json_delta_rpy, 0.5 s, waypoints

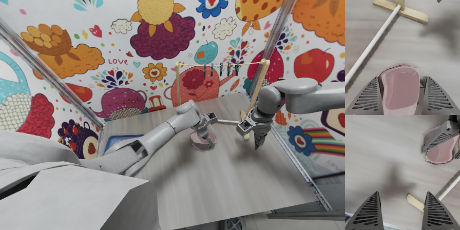R 432 -165 130, 3 -2 -100, 77 64 2, 118. L 467 22 29, 16 -30 -94, -88 -48 0, 118. Base. Head 15 55. Camera 52 41 818, 55 24 -80, 22 -97 -14

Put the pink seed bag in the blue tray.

{"right": {"grip": 1.00}, "left": {"position": {"x": 4.0, "y": -4.8, "z": -10.8}, "rotation": {"roll": 0.0, "pitch": -0.3, "yaw": 0.0}, "grip": 0.94}}
